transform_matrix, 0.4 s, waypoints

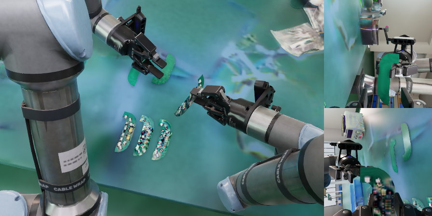R 400 -40 165, 42 82 -38, -14 -36 -92, 33. L 459 71 166, -46 -88 -9, 1 -10 99, 51. Camera -2 3 861, 44 5 -89, 20 -98 4
right matrix: 0.897 -0.138 0.420 0.400 -0.440 -0.358 0.823 -0.040 0.037 -0.923 -0.382 0.165; gripper: 0.033
left matrix: 0.888 0.005 -0.460 0.459 -0.457 -0.101 -0.884 0.071 -0.051 0.995 -0.087 0.166; gripper: 0.051

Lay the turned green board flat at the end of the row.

right matrix: 0.960 -0.182 0.212 0.356 -0.270 -0.800 0.536 -0.043 0.072 -0.571 -0.817 0.105; gripper: 0.017
left matrix: 0.956 -0.158 -0.248 0.510 -0.277 -0.765 -0.581 0.134 -0.098 0.624 -0.775 0.129
